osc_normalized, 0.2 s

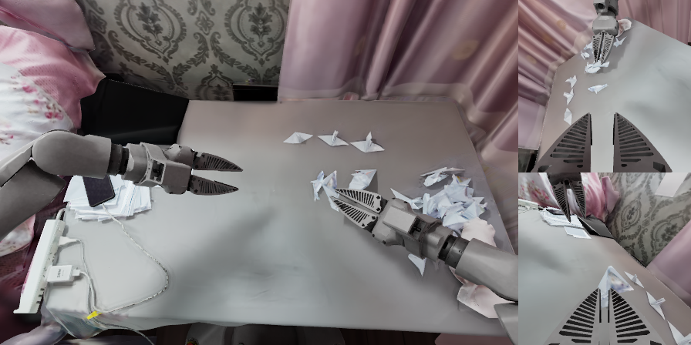R 509 -184 92, 60 68 -42, 80 -48 37, 13. L 529 69 145, 18 -76 -62, -84 21 -50, 38. Camera 236 -21 716, 48 5 -88, 3 -100 -4

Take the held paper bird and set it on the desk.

[0.039, 0.184, 0.000, -0.056, -0.038, 0.132, 0.80, 0.004, -0.125, -0.020, -0.003, 0.003, -0.002, 0.38]
